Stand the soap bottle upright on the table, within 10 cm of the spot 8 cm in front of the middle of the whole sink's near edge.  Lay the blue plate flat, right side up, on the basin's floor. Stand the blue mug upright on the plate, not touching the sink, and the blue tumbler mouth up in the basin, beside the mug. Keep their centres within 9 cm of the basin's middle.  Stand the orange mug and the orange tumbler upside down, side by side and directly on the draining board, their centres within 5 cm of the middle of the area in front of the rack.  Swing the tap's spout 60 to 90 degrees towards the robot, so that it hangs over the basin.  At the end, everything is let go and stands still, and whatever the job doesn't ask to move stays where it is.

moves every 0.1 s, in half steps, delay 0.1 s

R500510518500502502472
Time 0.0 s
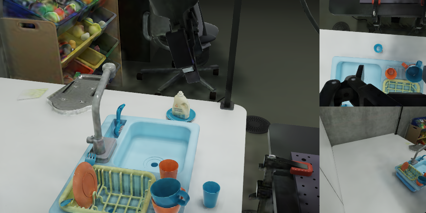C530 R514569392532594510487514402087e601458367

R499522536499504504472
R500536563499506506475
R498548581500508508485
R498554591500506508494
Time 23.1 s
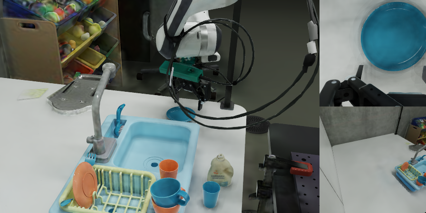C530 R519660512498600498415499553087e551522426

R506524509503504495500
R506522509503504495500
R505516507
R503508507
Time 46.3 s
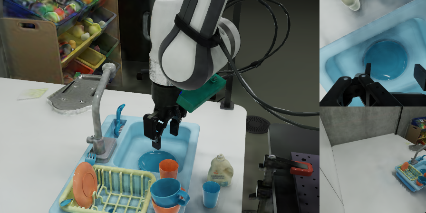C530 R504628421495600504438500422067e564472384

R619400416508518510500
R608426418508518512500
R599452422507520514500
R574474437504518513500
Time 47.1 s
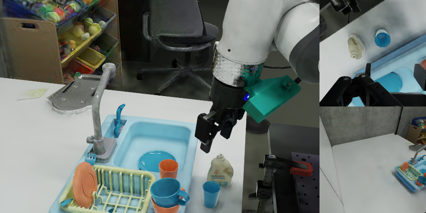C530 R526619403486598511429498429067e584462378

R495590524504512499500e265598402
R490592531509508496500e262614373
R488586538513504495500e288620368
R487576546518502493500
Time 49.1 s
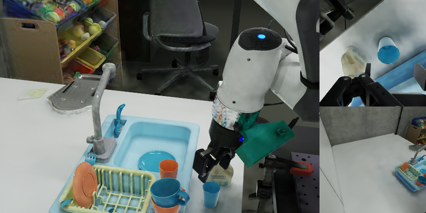C530 R526640406487598516424500435067e544485361

hold
hold
hold
R501498496
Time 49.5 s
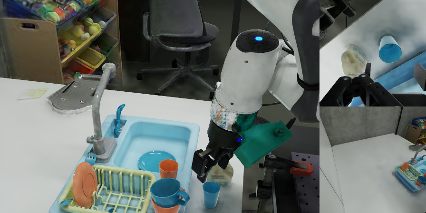C530 R526640406487598516424501435067e543486361

R501496496
R501514496
R503530495
R505542497
R506548499
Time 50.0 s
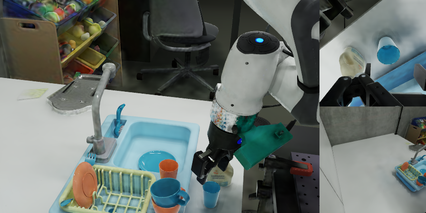C530 R526642405486598515424499435067e541489360

R505538505e470538508
R503534505e476530516
R501528504
R499522504
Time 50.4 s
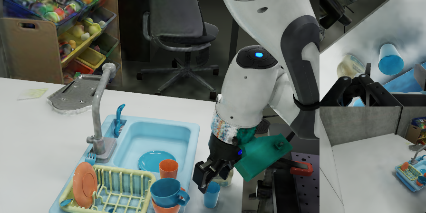C530 R527648405487598516424500435067e537494360

R499518504
R499518504e491514516
R500520502e491512523
R500520502
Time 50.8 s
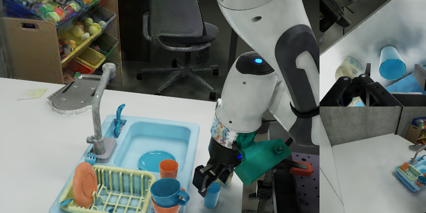C530 R527651405487598516424500435067e535497362

R502516502
R501510504
R499504504e499502514
Re500498512
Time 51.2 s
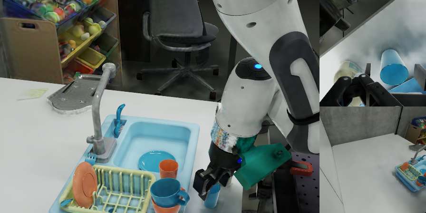C530 R527653405487598516424500435067e534498364

hold
hold
hold
hold
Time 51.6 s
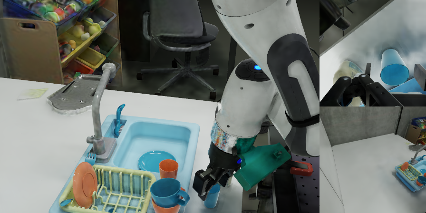C530 R527653405487598516424500435067e534498364

hold
hold
hold
hold
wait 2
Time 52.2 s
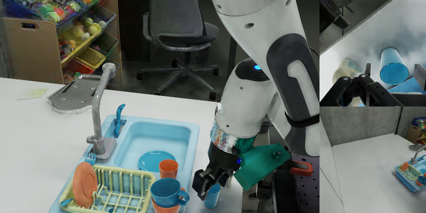C530 R526653405486598516424500435067e534498365

hold
R504500499
R506500499
R506500499
R504500499500502500460
R504500499500502500460
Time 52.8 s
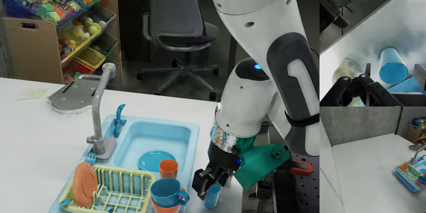C530 R527653405486598516424500435065e534498365

R502500500500502500460
R500500500500500500460
R498500500500500500460
R498500500500500500460
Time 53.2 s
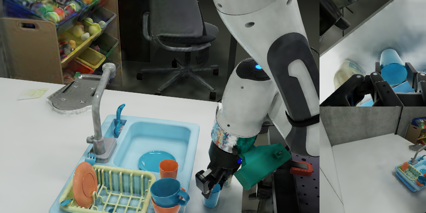C530 R527653405487598516424500435042e534498365

R500500500500500500460
R500500500500500500460
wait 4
R502480500
R506458499
R514430501
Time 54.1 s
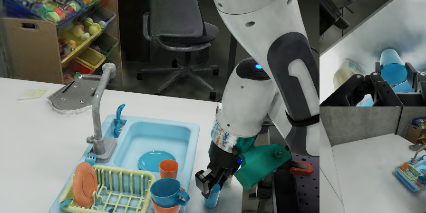C530 R527652405486598516424499435042e536495365

R522408500
R511378506
R494356509
R475338513
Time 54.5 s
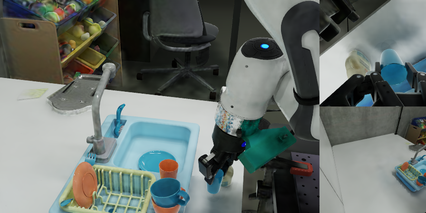C530 R528639408487598518423502436042e549481368

R465326513496496501490
R447344522493484503490
R427364526491472504490
R422424533491462504490
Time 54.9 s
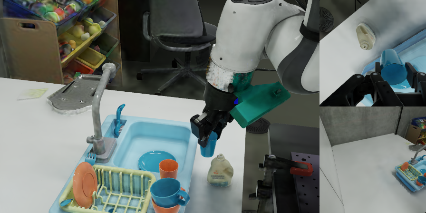C530 R521618414487598517427503432042e576464373

R421472549495456503490
R435508550500460500490e421522478
R432542562505454497490e374538489
R426566573507448495490e352552515
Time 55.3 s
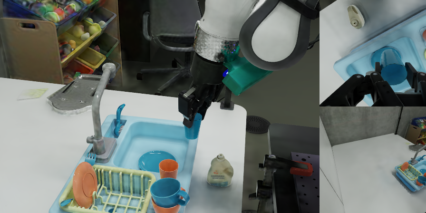C530 R513611417481598510437496422042e585461378

R428576575507450495490e354558534
R421590578507446495490e357570563
R415598577505446497490e367578585
R421592568503456496490
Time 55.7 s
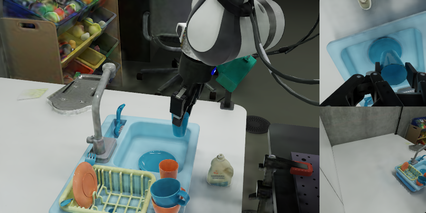C530 R506617425480598507459498409042e574465380

R421590566502464498490
R420586562502468498490
R417584559500470498490
R419582559500478498490
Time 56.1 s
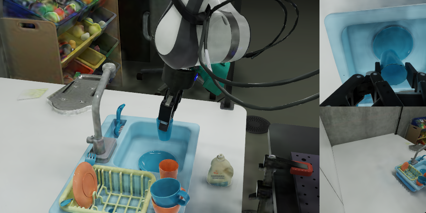C530 R497625433479598505476500403042e563473390

R426578554500486498490
R435572548500492498490
R447564540
R459554531
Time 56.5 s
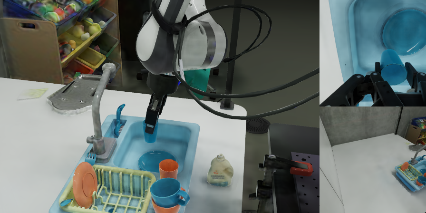C530 R489632440478598504481500402042e556480395

R469552522
R478550518
R485550513
R487550512
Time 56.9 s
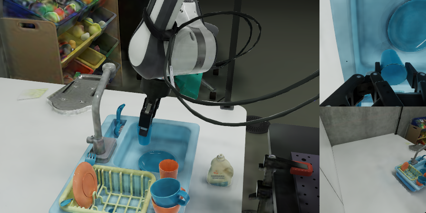C530 R486635442479598504481500402042e553484398

R487548512
R488548510
R488548510
R488542508
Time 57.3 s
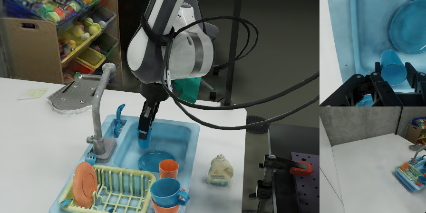C530 R486638442479598503481499402042e552486399

R488536508
R490532510
R490528510
R490528510
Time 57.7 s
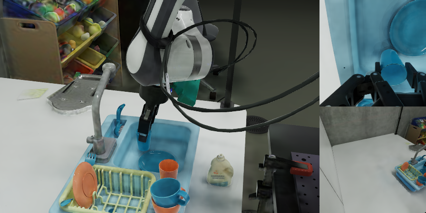C530 R486640442479598503481499402041e551488400

R492524509
R495520507
R495510505
R498502502
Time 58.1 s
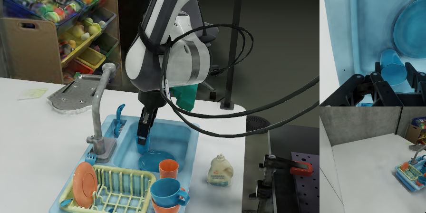C530 R485643443480598503483500402041e549490401

hold
hold
hold
hold
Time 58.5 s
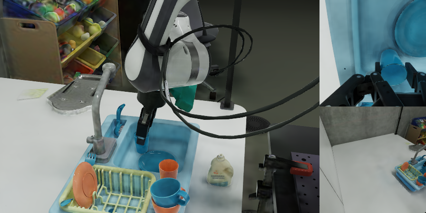C530 R484643443479598504482500402041e549490401

hold
hold
hold
hold
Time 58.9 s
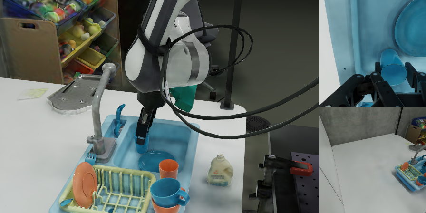C530 R484643443479598504482500402041e549490401

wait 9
R502500498498500500515
R502500498498500500515
R502500498498500500515
R500498500500500500510
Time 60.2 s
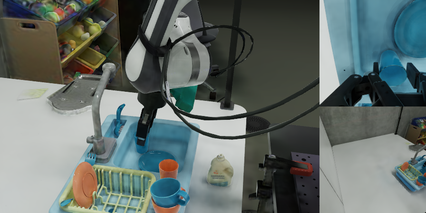C530 R485644443480598504482500402055e549490401

R493496503
R491494504
R491494504
R491494504
R491494504
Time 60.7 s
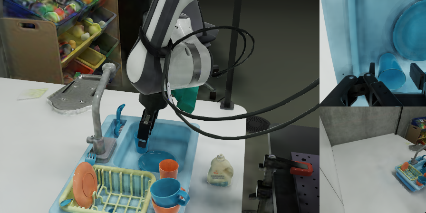C530 R485644443480598504482500402057e549490401

R493494503
R496496501
hold
R500480498
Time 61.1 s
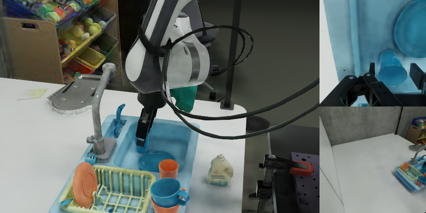C530 R484643443479598504482500402057e549490401

R501462496
R508434471498504498523
R520414443495508493523
R533420415494510489520
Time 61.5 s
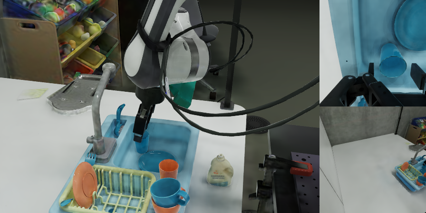C530 R483638443479598505480500402068e551486397

R541430396493512486511
R546446391493512486500
R550458392493514484500
R551462398495514485500
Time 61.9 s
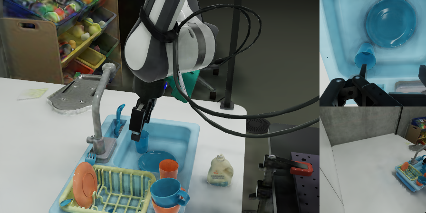C530 R485629428483599504474499403079e554478386

R550464402495514485500
R548462402495514487500
R548462402493516486500
R548460402493516486500
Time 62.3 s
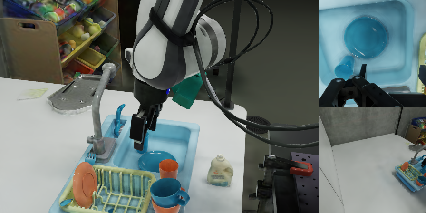C530 R488625414489599503468500405079e558473376

R548460402492516488500
R546460401492514488500
R546460403492514488500
R546460403493514486500
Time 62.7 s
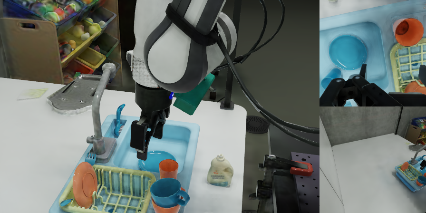C530 R492621400494600502461499408079e564469370

R546460403493516486500
R543462409494514489500
R538470432496512491500
R536474444496510491500
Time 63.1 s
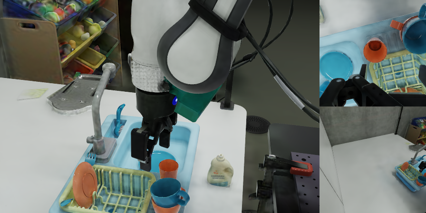C530 R495616387498600500455500411079e570465367

R534476454496510491500
R531478457496508491500
R529480459496506491500
R527482465495506493500
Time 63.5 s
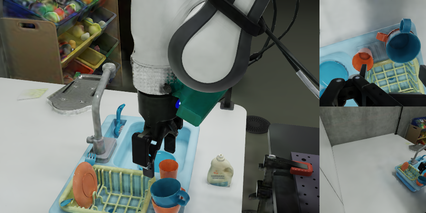C530 R497614381501600499452500412079e574464366

R524486470495506493500
R523488478497504493500
R522490480497502493500
R523488478497502493500
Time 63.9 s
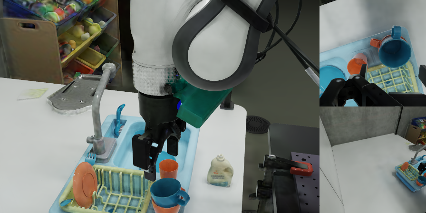C530 R498613378502600499450500413079e576463366

R521488476497502493500
R521488476497504493500
R520490480497502495500
R519492486497502495500
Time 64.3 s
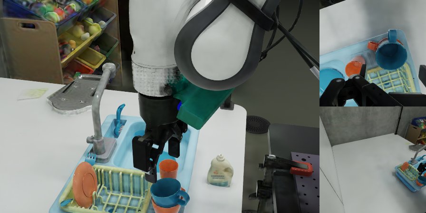C530 R499612376503600498449500414079e577463366

R518494489
R518494489
R518494491
R518494491
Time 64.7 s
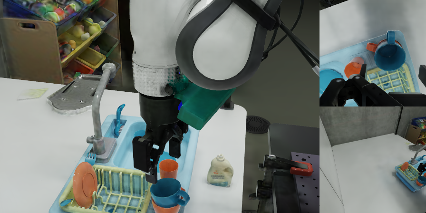C530 R499612375503600498449500414079e577462366

R514494493
R509494496
R504496499
hold
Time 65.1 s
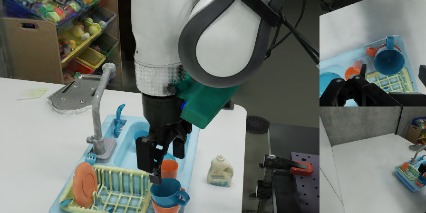C530 R501611374505600497448500414079e579462366

hold
hold
hold
hold
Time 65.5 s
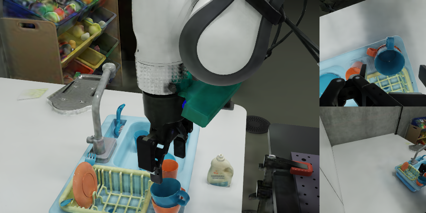C530 R501611374505600497448500414079e579462366

R498518502
R498534502
R496548501
R492554500
R486556499
R484550501501500504500
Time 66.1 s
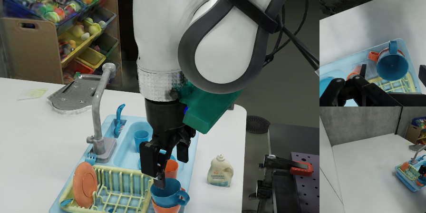C530 R503615374507600497447501415079e576463365

R482544500
R479536502
R479532504
R477532504
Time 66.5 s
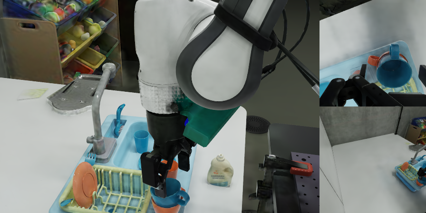C530 R503619374507600497446501416079e572465363

R477534504
R476530505
R478526506
R478520508
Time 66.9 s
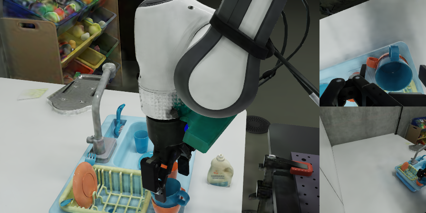C530 R503621373507600497446501416079e570465362

R478518508
R478516508
R478516508
R482514507
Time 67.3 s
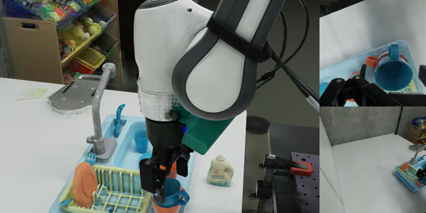C530 R502622374505600497447500415079e568466362

R489512506
R494506501
hold
hold
